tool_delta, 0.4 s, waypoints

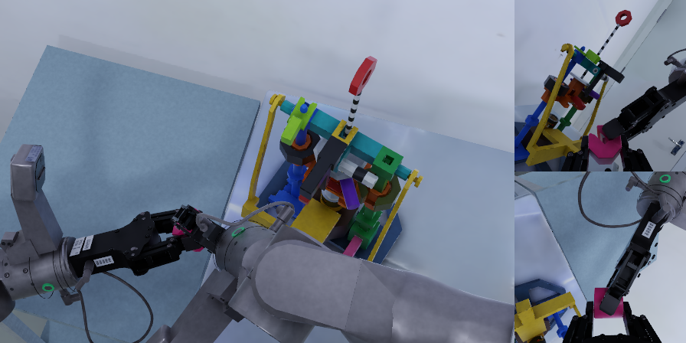R -62 842 303, -33 82 48, -72 -54 43, 34. L -73 857 308, 96 -24 16, -2 -60 -80, 36. Camera 1031, 0 91 41, 100 0 0

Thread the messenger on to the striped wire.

R501499486501501500515 L500501498500500500464
